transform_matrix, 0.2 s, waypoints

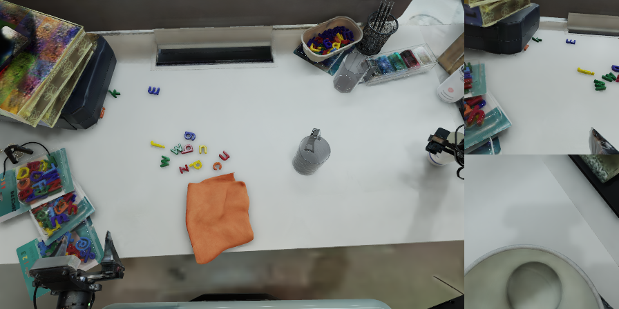R 417 -568 62, 49 -31 -81, -54 -84 0, 79. L 241 306 117, 98 3 -20, 3 -100 3, 88. Camera 158 11 755, 37 -3 -93, -6 -100 0
right matrix: 0.680 -0.542 0.493 0.417 -0.442 -0.840 -0.314 -0.568 0.584 -0.005 -0.811 0.062; gripper: 0.079
left matrix: 0.200 0.035 0.979 0.241 0.035 -0.999 0.028 0.306 0.979 0.029 -0.201 0.117; gripper: 0.088

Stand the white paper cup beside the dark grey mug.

right matrix: 0.678 -0.546 0.492 0.416 -0.445 -0.838 -0.317 -0.569 0.585 -0.004 -0.811 0.062; gripper: 0.069
left matrix: 0.200 0.035 0.979 0.241 0.036 -0.999 0.028 0.306 0.979 0.029 -0.201 0.117
